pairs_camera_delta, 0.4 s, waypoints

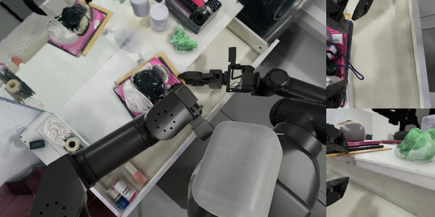R 75 -122 844, -95 -6 31, 30 19 93, 51. L 23 -14 758, -11 4 99, -75 65 -11, 92. Camera 792, 0 -17 -99

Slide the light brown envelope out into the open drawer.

R: position x=+4 y=+3 z=+2 rotation rx=-0.4 ry=+0.6 rz=-0.1 grip=-4 | L: position x=+0 y=+0 z=+0
